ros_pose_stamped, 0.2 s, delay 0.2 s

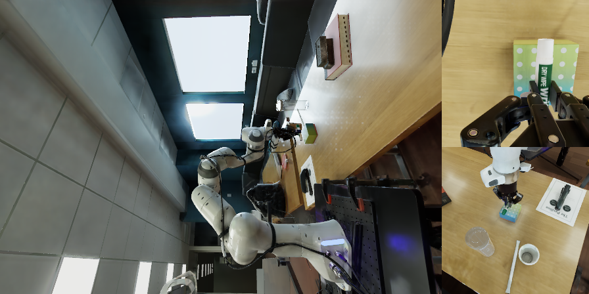R 509 460 96, 2 -1 -100, -43 90 -2, 18. Camera 207 -832 514, 16 99 4, 0 4 -100
pose: {position: {x: 0.5091, y: 0.4605, z: 0.0956}, orientation: {x: -0.218, y: 0.976, z: -0.007, w: 0.009}}
gripper: {position: 0.0183}

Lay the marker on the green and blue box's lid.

pose: {position: {x: 0.5046, y: 0.4665, z: 0.0912}, orientation: {x: -0.209, y: 0.978, z: -0.003, w: -0.003}}
gripper: {position: 0.0000}
